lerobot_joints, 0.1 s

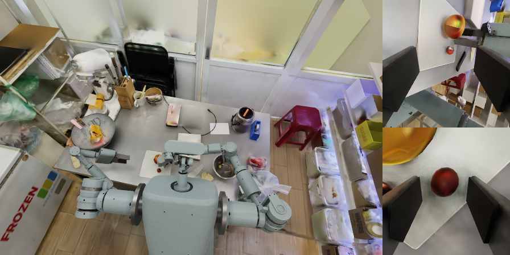R joints -148 -112 -15 70 79 -69 -125, 356 151 24, 2 14 -99, 64 -76 -9, 49. L joints 26 80 41 107 108 143 -18, 319 411 133, 14 -83 -54, 10 -53 84, 60. Camera -134 -43 1371, 51 3 -86, 9 -100 2
{"right_j1.pos": -148.0, "right_j2.pos": -111.6, "right_j3.pos": -15.2, "right_j4.pos": 70.2, "right_j5.pos": 79.0, "right_j6.pos": -68.7, "right_j7.pos": -125.0, "right_grip.pos": 55, "left_j1.pos": 26.0, "left_j2.pos": 79.6, "left_j3.pos": 40.7, "left_j4.pos": 106.7, "left_j5.pos": 107.6, "left_j6.pos": 143.0, "left_j7.pos": -18.3, "left_grip.pos": 68}

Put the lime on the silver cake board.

{"right_j1.pos": -148.0, "right_j2.pos": -111.6, "right_j3.pos": -15.2, "right_j4.pos": 70.2, "right_j5.pos": 79.0, "right_j6.pos": -68.7, "right_j7.pos": -125.0, "right_grip.pos": 55, "left_j1.pos": 26.0, "left_j2.pos": 79.6, "left_j3.pos": 40.7, "left_j4.pos": 106.7, "left_j5.pos": 107.6, "left_j6.pos": 143.0, "left_j7.pos": -18.3, "left_grip.pos": 68}
